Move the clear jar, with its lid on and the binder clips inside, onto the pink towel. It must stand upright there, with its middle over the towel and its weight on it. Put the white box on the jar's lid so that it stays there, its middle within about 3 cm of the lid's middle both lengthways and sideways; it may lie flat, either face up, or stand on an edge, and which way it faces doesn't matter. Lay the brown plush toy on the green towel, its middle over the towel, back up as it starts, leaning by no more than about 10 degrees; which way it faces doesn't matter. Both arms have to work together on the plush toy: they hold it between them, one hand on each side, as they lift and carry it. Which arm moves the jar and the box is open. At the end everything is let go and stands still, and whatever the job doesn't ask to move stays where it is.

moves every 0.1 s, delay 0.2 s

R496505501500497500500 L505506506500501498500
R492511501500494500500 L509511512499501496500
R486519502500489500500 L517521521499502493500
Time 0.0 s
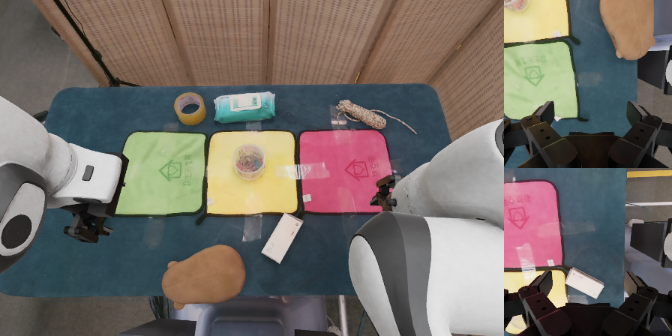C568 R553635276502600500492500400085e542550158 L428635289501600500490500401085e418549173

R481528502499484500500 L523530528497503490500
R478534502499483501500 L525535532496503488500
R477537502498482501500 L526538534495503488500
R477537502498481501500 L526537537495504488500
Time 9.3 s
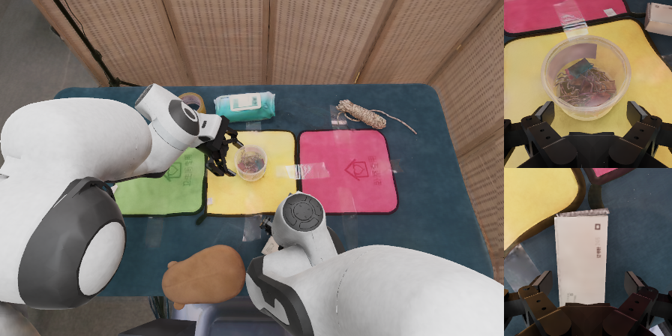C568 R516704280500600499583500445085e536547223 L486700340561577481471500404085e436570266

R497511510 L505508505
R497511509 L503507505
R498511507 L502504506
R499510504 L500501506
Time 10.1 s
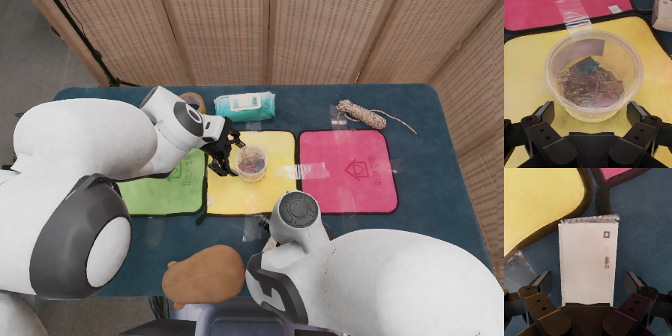C568 R515708283500600499584499446085e535550229 L488703341562577482472500404085e436572268

R501495499 L501498498
R501496498 L501498497
R501496498 L500499498
R501496498 L500499498
R501496498 L499499498
R501496498 L499499498
R501496498 L499499498
R501497497 L499499498
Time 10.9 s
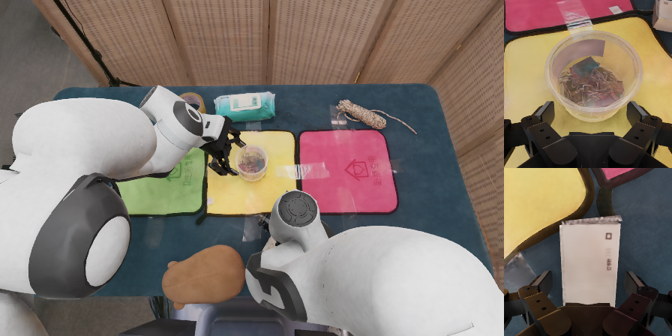C568 R515708284500600500584500445085e535550229 L488703341562576482471500404085e436572268

R502498496 L499499499
R502499496
R501500497
hold
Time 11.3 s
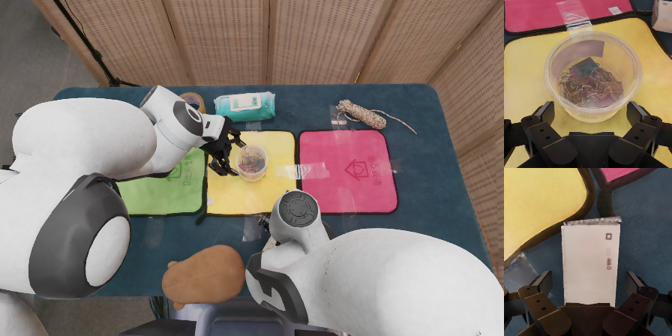C568 R515707283500600500584500445085e535550228 L488703341562576482471500404085e436572268

hold
hold
hold
R499500500500501500460 L499499499500501501460
R499499501500501500460 L499499499500501501460
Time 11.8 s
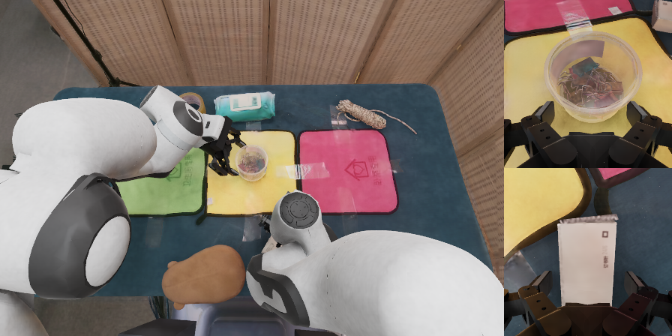C568 R516707283500600500584500445085e535549228 L488703341562576482471500404085e436572268

R499499501500500500460 L500499499500501501460
R499499501500500500460 L500500498500500501460
R499499501500500500460 L500495498499500501460
R499500500500500500460 L500491498499500501460
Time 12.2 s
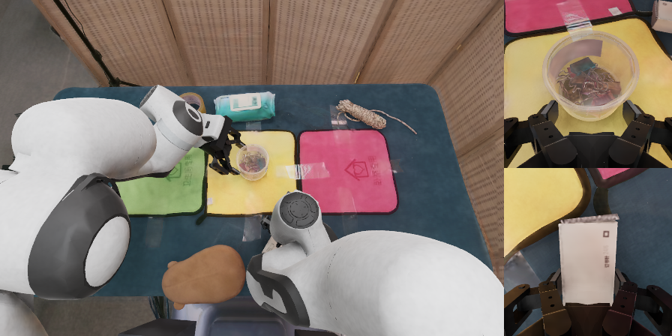C568 R516707283500600500583500445050e535549228 L488702341562576482471500404076e436572268

R500492500500500500460 L500482498
R500483500500500500460 L500473499
R499462501 L499463498
R499443501 L499455498
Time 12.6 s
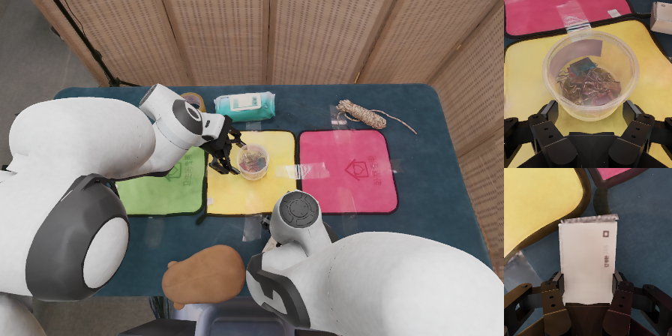C568 R516706283500600499583499445050e536549226 L488701341562576481470501404076e436571267

R499432501 L498455496
R499427501 L498458494
R498447499 L498472493
R498469497 L498486492
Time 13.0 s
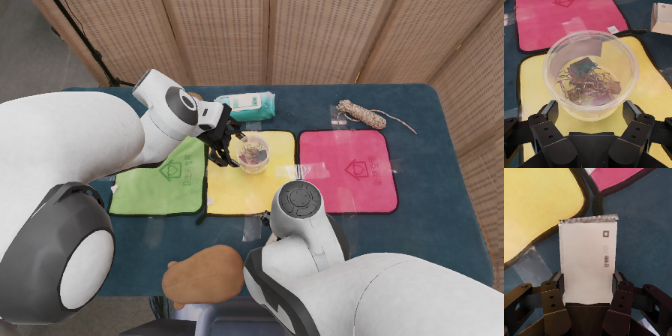C568 R516691284502600498584497445050e539544213 L489687343563576481470501405076e435566263

R497490495 L498496493
R497502494 L498501494
R496506495 L498502495
R495504497 L499501496
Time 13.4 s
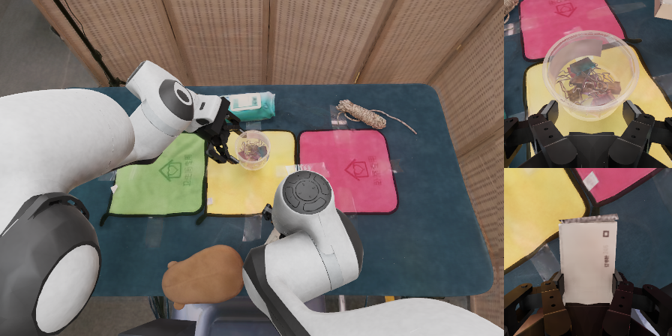C568 R517682284502600501583498445050e543542201 L488683342563576481470501405076e434563260

R495503500 L499500498
R496502502
R498502503
R499502503
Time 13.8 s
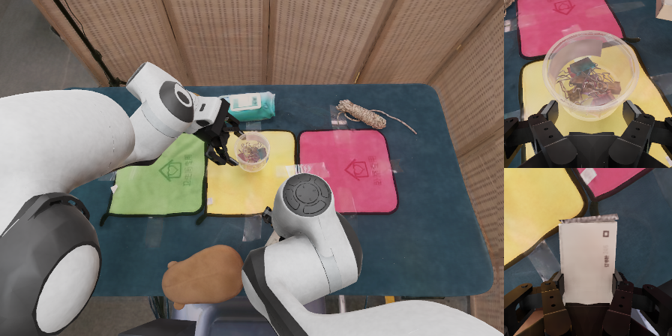C568 R516682282501600499583499444050e543542201 L488684341562576481471499404075e434563260

R499502502
R499502501
hold
hold
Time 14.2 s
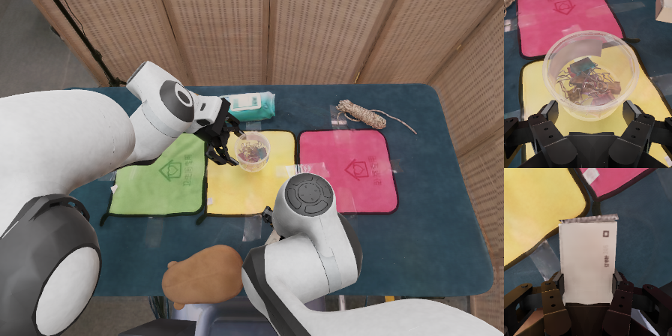C568 R516683283500600500583500445050e543542201 L488683341562576481471499404075e434563259

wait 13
R503499500 L510500499
R506499500500499500490 L518500498
R511498501500498500490 L532501497
R516497501500497500490 L544501497
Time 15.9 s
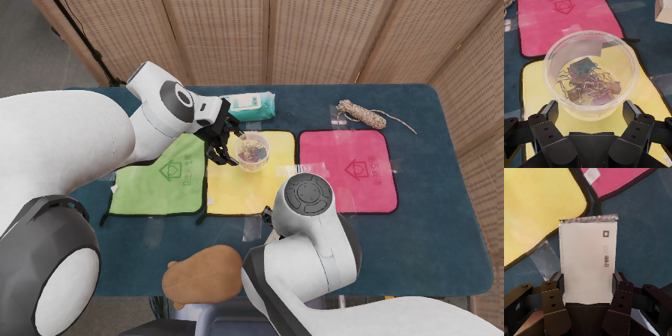C568 R516683283500600500584500445050e542542202 L489684341561577481471499404075e435563259

R519497501500497500490 L547501497
R522496501500496500490 L550501499
R525494500500496500490 L551501501
R527493499500495500490 L552501504500498497490
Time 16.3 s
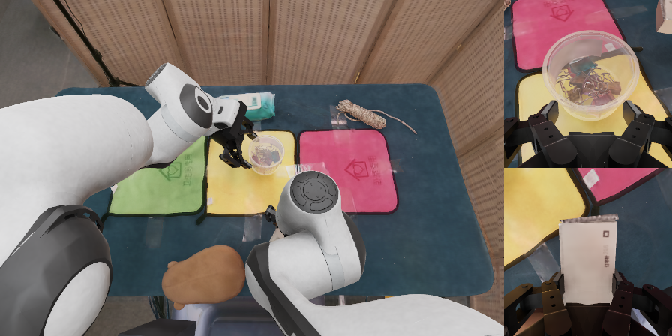C568 R519683284500600500585500448050e543542202 L501684337559578480469499405075e438563258

R522493497500497500490 L540502507500498497490
R523492496500496499490 L542504509499498496490
R525491495500495499490 L545505509498497496490
R529489495500494499490 L551506509498497496490
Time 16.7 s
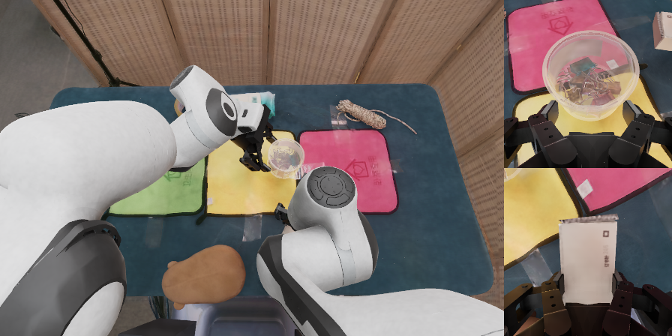C568 R524683285499600500587501451050e544542202 L512683335558579481468500405075e442563257

R525490495501495499490 L543506510499497496490
R527490495501495499490 L546506509499497496490
R528490494501495498490 L548506509499497496490
R531490493500494498490 L553505508498497496490
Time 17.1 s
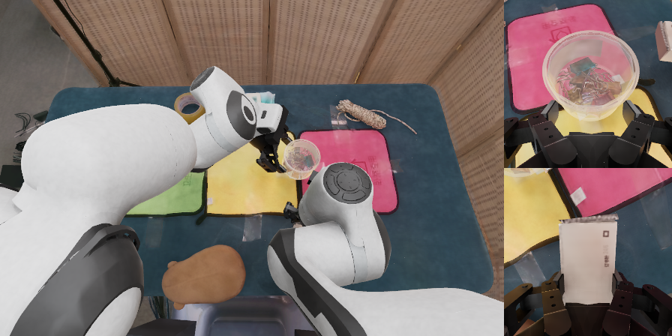C568 R530682286498600500589501455050e545542201 L523683334559579481469500405075e446565258

R526491492500495498490 L544505509498498496490
R528491493501494498490 L546506509498498496490
R529490493501493498490 L548507509498498497490
R532490493501493497490 L552507509498497497490
